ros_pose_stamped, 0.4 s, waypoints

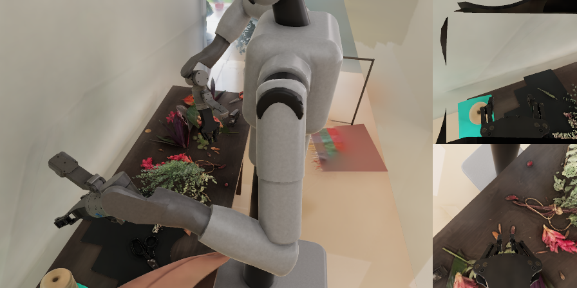R 244 -234 65, -29 24 -93, 63 78 0, 17. L 461 322 231, 77 -22 -60, -27 -96 1, 72. Camera -2 744 848, 18 -76 -62, -97 -23 0
right_pose: {position: {x: 0.2440, y: -0.2336, z: 0.0646}, orientation: {x: -0.327, y: -0.926, z: -0.065, w: 0.179}}
right_gripper: {position: 0.0171}
left_pose: {position: {x: 0.4613, y: 0.3223, z: 0.2305}, orientation: {x: 0.888, y: -0.118, z: 0.440, w: 0.064}}
left_gripper: {position: 0.0724}

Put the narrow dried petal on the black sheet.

right_pose: {position: {x: 0.2291, y: -0.2381, z: 0.0330}, orientation: {x: -0.298, y: -0.935, z: -0.055, w: 0.183}}
right_gripper: {position: 0.0168}
